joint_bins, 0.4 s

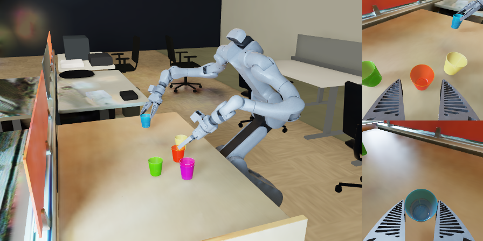R joints -82 -53 32 -106 26 -37 50, 467 -419 115, 59 39 -71, 56 -83 0, 79. L joints 80 56 -13 -141 -34 51 -30, 390 137 122, 42 -57 -71, -80 -60 0, 96. Camera 980 1686 864, -32 -88 -34, -94 34 0

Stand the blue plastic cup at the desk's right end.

131 131 118 136 124 138 125 159 108 127 158 137 131 126 139 207
